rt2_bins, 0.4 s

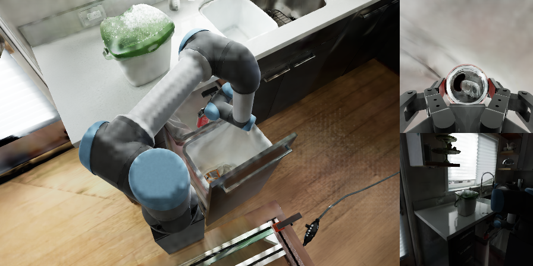R 532 -355 -316, 32 29 -90, 24 -95 -22, 63. Camera -204 0 849, 47 -20 -86, -41 -91 -1

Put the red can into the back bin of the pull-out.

0 137 134 110 122 137 127 66
